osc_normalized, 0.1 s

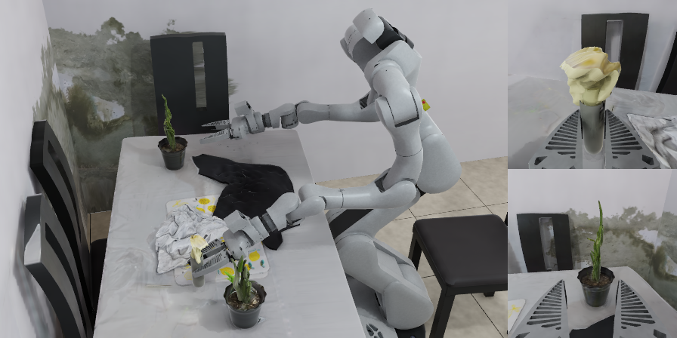R 528 -341 157, 96 -10 -25, -10 -99 0, 94. L 576 332 101, 88 24 -41, 26 -97 1, 43. Camera 525 1571 1294, -8 -82 -56, -100 10 0

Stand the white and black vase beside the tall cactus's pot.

[0.000, 0.000, 0.000, 0.000, 0.000, 0.000, -0.56, 0.005, -0.071, 0.082, -0.002, 0.003, -0.027, 0.40]
